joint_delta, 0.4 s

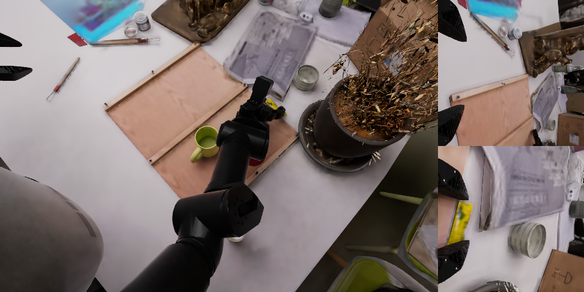R joints -49 -2 51 -29 -44 12 -22, 697 -136 15, 79 -7 -61, 3 -99 15, 63. L joints 33 8 61 -141 0 46 -78, 264 452 253, 75 -29 -60, -37 -93 -2, 92. Camera 223 -243 797, 26 20 -94, 61 -80 0

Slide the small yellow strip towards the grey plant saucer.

R498449583446409495478499
